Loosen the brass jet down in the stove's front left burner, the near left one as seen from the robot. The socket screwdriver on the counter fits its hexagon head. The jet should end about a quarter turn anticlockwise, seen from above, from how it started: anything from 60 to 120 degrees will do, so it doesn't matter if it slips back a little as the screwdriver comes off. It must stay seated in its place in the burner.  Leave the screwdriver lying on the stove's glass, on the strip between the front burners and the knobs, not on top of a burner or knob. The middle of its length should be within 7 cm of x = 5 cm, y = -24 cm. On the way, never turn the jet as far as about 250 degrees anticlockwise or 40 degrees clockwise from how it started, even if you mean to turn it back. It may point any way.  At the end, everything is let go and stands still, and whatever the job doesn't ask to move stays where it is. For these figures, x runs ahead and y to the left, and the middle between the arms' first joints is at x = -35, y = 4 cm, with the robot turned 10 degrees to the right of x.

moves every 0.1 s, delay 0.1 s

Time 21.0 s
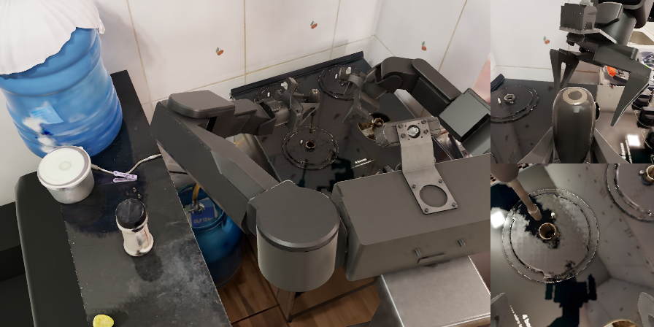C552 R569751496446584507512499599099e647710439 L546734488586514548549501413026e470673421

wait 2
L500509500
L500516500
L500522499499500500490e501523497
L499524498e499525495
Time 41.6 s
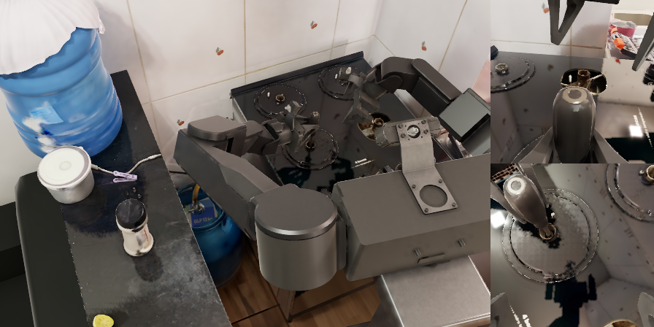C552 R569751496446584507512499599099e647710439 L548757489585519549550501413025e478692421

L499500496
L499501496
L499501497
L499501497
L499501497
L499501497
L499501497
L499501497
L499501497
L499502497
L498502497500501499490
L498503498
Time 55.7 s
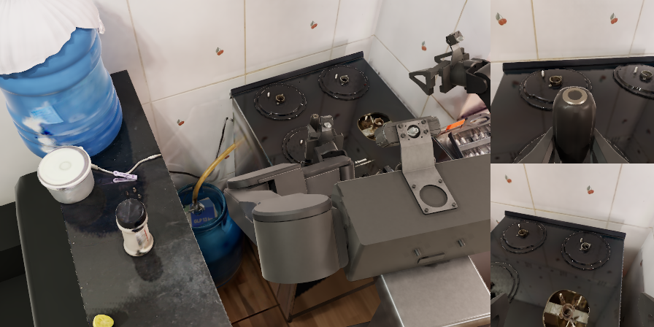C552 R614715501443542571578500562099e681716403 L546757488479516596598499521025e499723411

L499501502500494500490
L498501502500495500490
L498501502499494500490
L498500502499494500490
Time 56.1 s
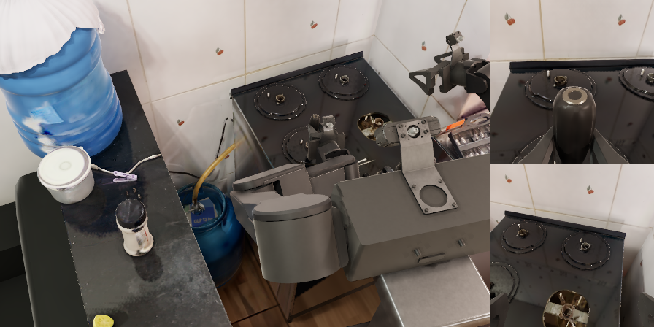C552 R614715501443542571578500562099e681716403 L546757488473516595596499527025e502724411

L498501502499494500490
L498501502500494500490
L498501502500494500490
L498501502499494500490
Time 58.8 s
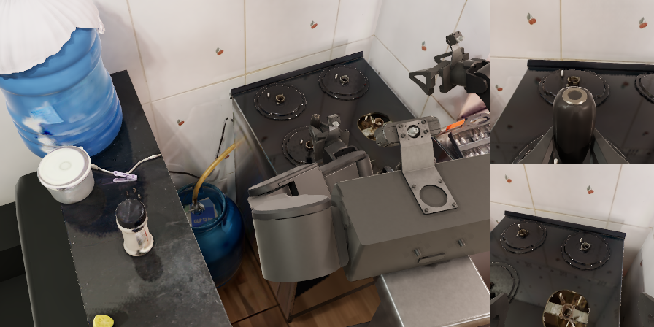C552 R614715501443542571578500562099e681716403 L547757488461515591592499539025e510727410

L497500502499505501490
L497500502499505501490
L496500502499505500490
L496500502499505500490
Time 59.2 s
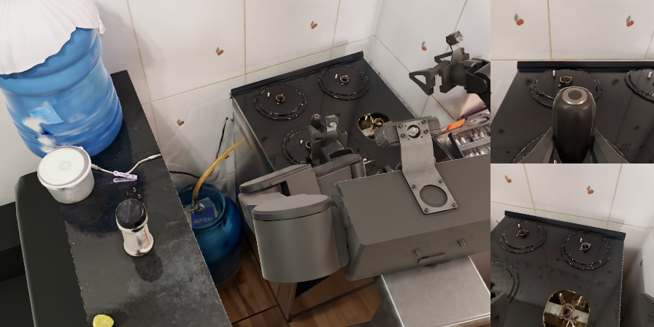C552 R614715501443542571578500562099e681716403 L547757488469515594595499531025e505725411

L496500502499505500490
L497500502499505500490
L497500502499505500490
L497500502499505501490
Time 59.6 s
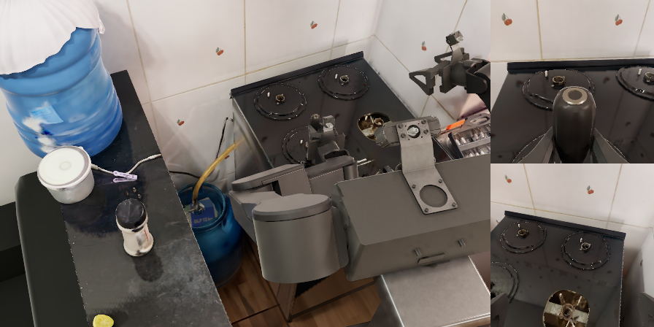C552 R614715501443542571578500562099e681716403 L547757488477515596597499524025e501724411

L498500502499506501490
L497500502499506500490
L497500502500503500490
L498500502
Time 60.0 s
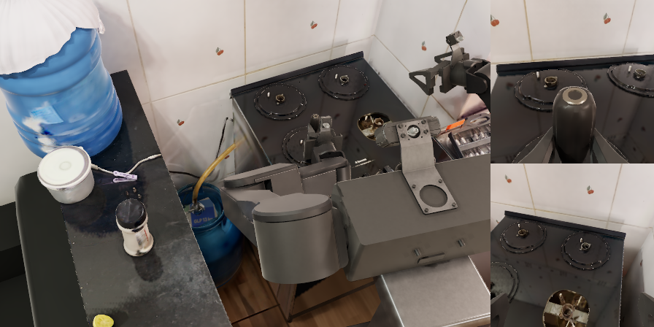C552 R614715501443542571578500562099e681716403 L547757488484516597599499516025e497722411

L498500502
L498499502
L498499502
L499498502
L499498502
L499498502
L499497502
L499497502
L499496502
L499496502
L499495502
L499495502
L499495502
L499495503
L498495503
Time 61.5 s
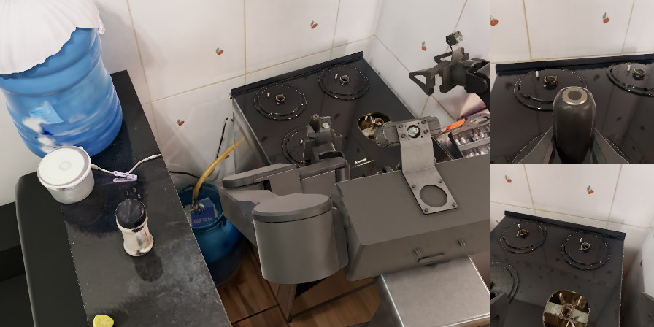C552 R614715501443542571578500562099e681716403 L547757488484516597599499516025e496722411

L499495502
L499495502
L498496503
L498496503
L498496502
L499497501
L499498501
L499498501
hold
L499499501
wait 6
L500498500
hold
L500498501
L499498501
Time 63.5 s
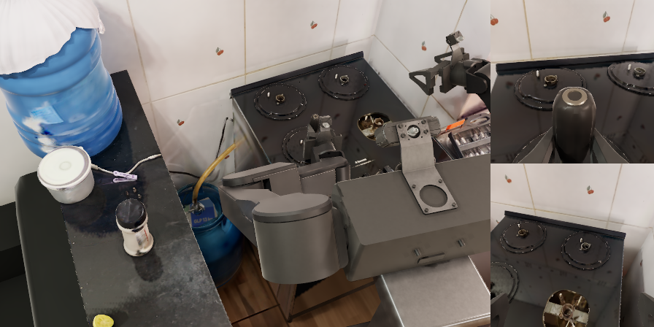C552 R614715501443542571578500562099e681716403 L546757488484517597599499516025e496721412

L499497501
L499497501
L499497501
L499497501
L499497501
L499497501
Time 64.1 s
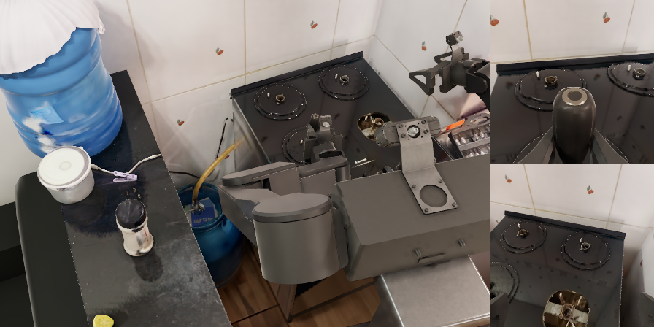C552 R614715501443542571578500562099e681716403 L546757488484517597599499516025e496721412

L499497501
L499497501
L500497501
L501497501
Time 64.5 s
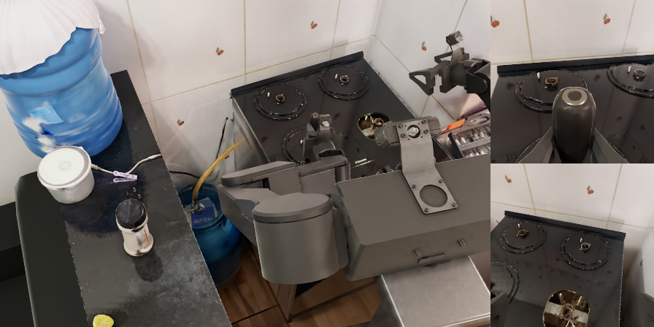C552 R614715501443542571578500562099e681716403 L546756488484517597599499516025e496721412

L501497501
L501496501
L504495501
L503494501
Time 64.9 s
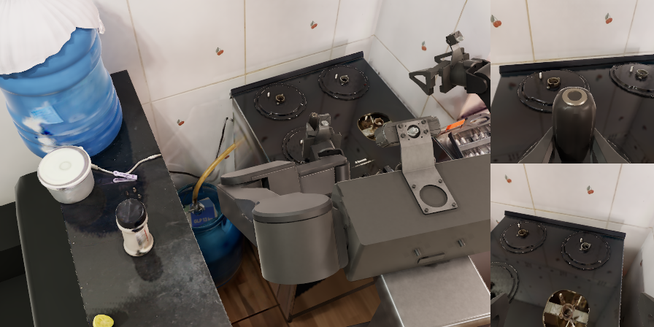C552 R614715501443542571578500562099e681716403 L545756488483517597599500517025e495721412

L503493501500502500490
L503493501
L502491501501503500490
L503491501501503500490
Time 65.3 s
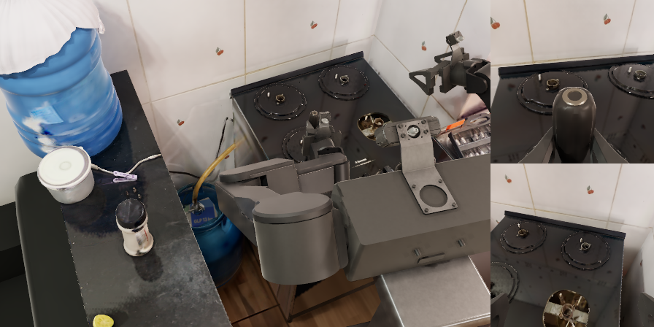C552 R614715501443542571578500562099e681716403 L545754488485518597599500516025e494719413

L503489501501503500490
L503488501501503499490
L502487500500504499490
L503487500500504500490
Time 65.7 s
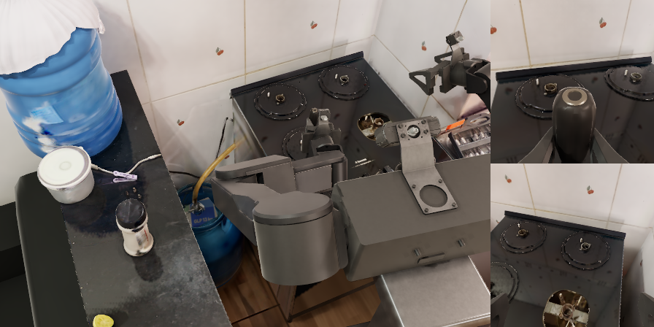C552 R614715501443542571578500562099e681716403 L545752488487517598599500513025e492717414

L503485501501504500490
L504487500501504499490
L504481501500508499490
L505475502499512499490
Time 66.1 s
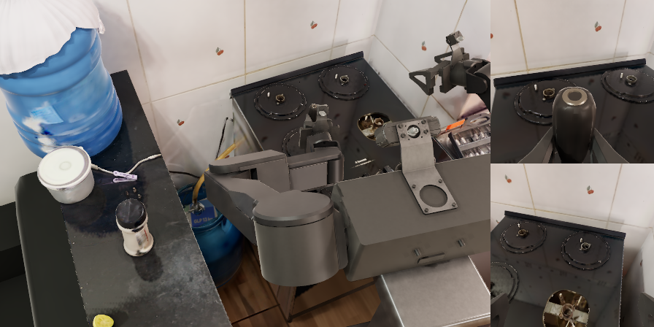C552 R614715501443542571578500562099e681716403 L545748488491518598600500509025e489714415

L508473500496515501490
L508479496491515503490
L509488493489516505490
L508493492489515505490e484466506
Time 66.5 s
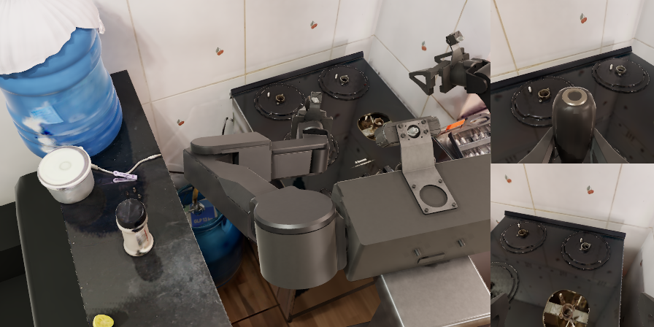C552 R614715501443542571578500562099e681716403 L542742489506530595600504493025e479699419

L506498492489515505490e486469504
L505500492489515504490
L503499494489514505490
L503499495489514505490
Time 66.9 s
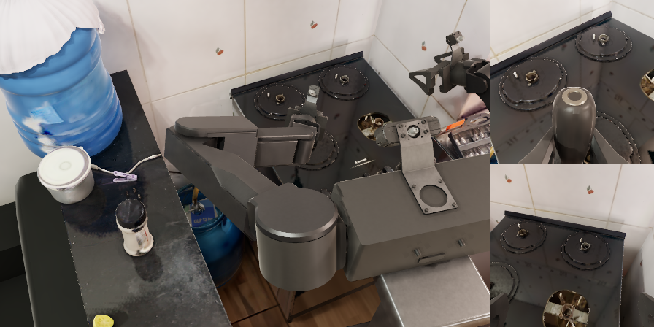C552 R614715501443542571578500562099e681716403 L541743486520548586596509473025e472686420

L504502493488514505490
L501503494489513506490
L499505496489513506490
L497506498489513506490
